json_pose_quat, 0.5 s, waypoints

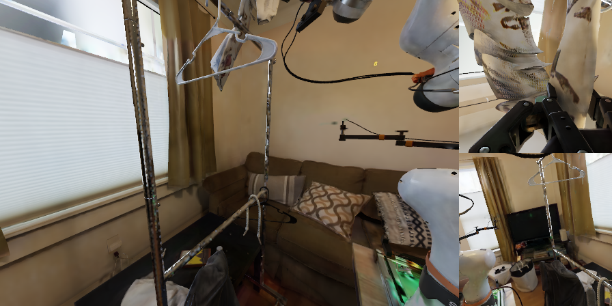R 499 -69 1295, 75 66 2, -65 75 -16, 34. Camera 265 509 801, 59 -79 -18, -80 -59 0
{"arm": {"position": [0.499, -0.069, 1.295], "rotation": [0.686, -0.296, 0.635, 0.197], "gripper": 0.034}}

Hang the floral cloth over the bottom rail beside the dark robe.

{"arm": {"position": [0.365, -0.063, 1.361], "rotation": [0.730, -0.303, 0.589, 0.169], "gripper": 0.000}}
